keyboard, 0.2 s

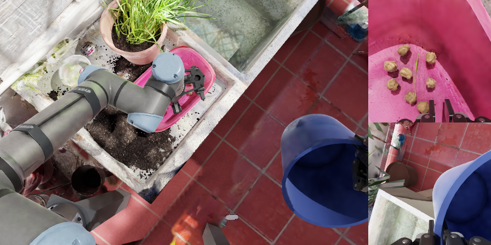R 334 527 47, 16 89 43, -31 46 -83, 12. L -37 935 233, 0 100 0, 27 0 -96, 16. Camera 960, 0 99 16, 100 0 0

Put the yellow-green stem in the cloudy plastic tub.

R> x12 L> w5 x1
